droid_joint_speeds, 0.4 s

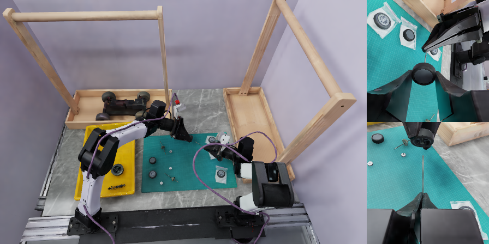R joints -6 84 16 46 -64 -27, 293 -188 92, 49 86 -15, 87 -48 12, 1. L joints -35 124 86 4 59 -21, 333 -105 131, -12 -95 -29, -66 -13 74, 35. Camera -156 -49 972, 57 -3 -82, -5 -100 1

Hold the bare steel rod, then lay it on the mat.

[0.00, 0.00, 0.01, -0.01, 0.00, 0.00, 1.00, 0.00, 0.00, 0.00, 0.00, 0.00, 0.00, 0.78]
